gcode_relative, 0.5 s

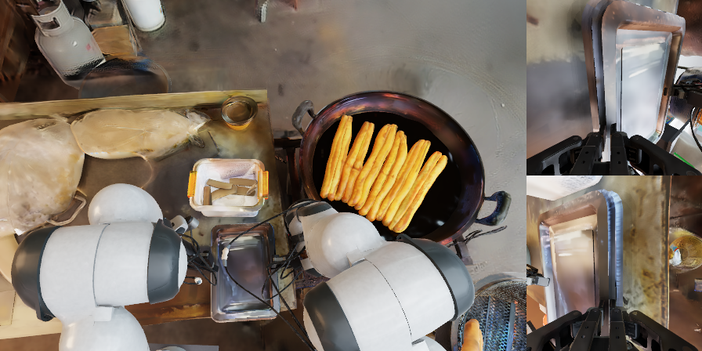R 307 -28 39, -5 60 -80, 7 -79 -61, 10. L 291 159 47, -21 -67 -72, 7 -74 67, 9. Camera 69 -6 1148, 45 2 -89, 3 -100 0

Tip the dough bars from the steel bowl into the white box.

T1 G91 G1 X-0.6 Y0.4 Z-0.4 A0.1 B0.1 C-0.2 S55.8
T2 G91 G1 X0.5 Y-0.5 Z0.1 A0.1 B-0.1 C0.2 S55.9
